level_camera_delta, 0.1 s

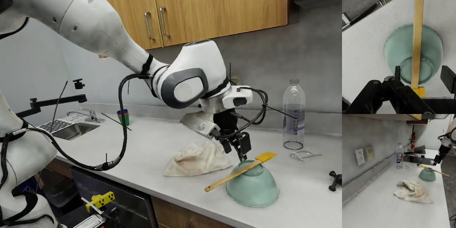R 135 343 540, 21 97 9, -44 1 90, 62. Camera 506, -6 32 94, 98 17 0

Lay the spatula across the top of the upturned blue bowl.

R495464500500497503526
